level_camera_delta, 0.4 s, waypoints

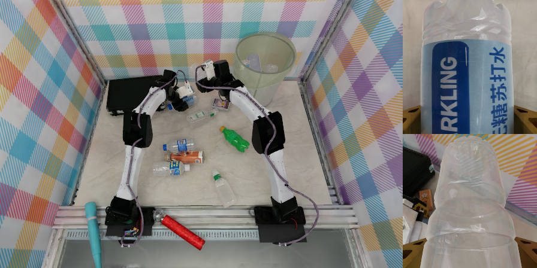R 4 798 754, -47 55 69, 82 -2 57, 61. L -112 938 737, 38 85 36, 43 18 -88, 61. Camera 970, -1 87 50, 100 2 0

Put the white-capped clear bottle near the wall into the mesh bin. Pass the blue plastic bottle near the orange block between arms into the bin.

R517404486510504506477 L504452491500492492476
